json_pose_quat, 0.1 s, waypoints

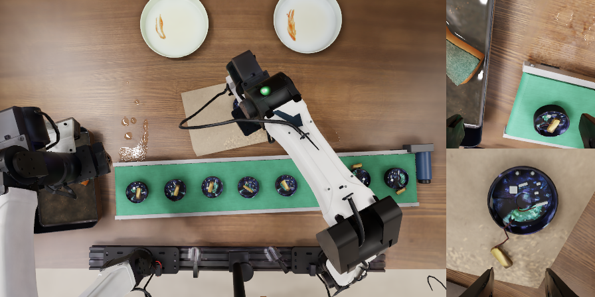R 374 -42 63, -1 0 -100, 54 -84 0, 38. L 256 333 138, -1 0 -100, 31 -95 0, 82. Camera 288 32 749, 1 0 -100, 0 -100 0
{"right": {"position": [0.374, -0.042, 0.063], "rotation": [0.000, 0.960, 0.280, -0.006], "gripper": 0.038}, "left": {"position": [0.256, 0.333, 0.138], "rotation": [0.001, 0.987, 0.158, -0.006], "gripper": 0.082}}

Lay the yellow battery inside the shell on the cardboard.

{"right": {"position": [0.363, -0.036, 0.072], "rotation": [0.002, 0.895, 0.446, 0.018], "gripper": 0.033}, "left": {"position": [0.256, 0.333, 0.137], "rotation": [0.002, 0.988, 0.154, -0.002], "gripper": 0.083}}
